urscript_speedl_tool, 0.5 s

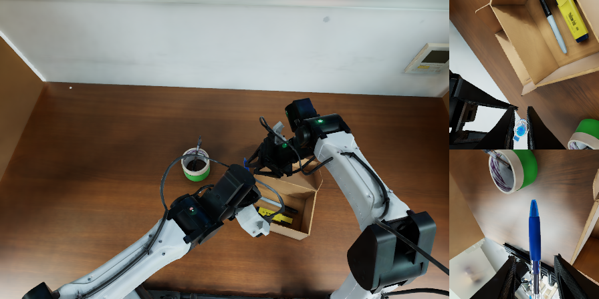R 79 655 273, -68 73 -5, 72 65 -26, 35. L 74 646 207, 53 71 47, -62 70 -36, 11. Camera 848, 0 89 45, 100 0 0

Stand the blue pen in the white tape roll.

speedl(in_tool([0.005, 0.026, -0.069, 0.06, 0.04, 0.04]), a=5) # right
rq_move(57) # right
speedl(in_tool([-0.067, -0.002, 0.002, -0.12, -0.05, -0.53]), a=5) # left
rq_move(235) # left
